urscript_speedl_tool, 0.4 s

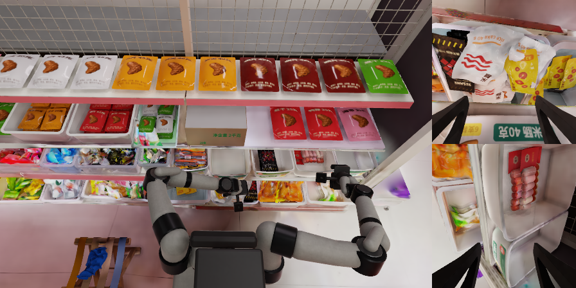R 542 1072 525, 1 79 62, 2 -62 79, 59. L 95 1221 505, -5 96 27, -99 -2 -13, 76. Camera 1486, 0 84 54, 100 -1 0

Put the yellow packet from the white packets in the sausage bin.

speedl(in_tool([0.000, 0.000, 0.000, 0.00, 0.00, 0.00]), a=5) # right
rq_move(84) # right
speedl(in_tool([0.010, 0.085, 0.099, -0.01, 0.08, -0.18]), a=5) # left
rq_move(18) # left
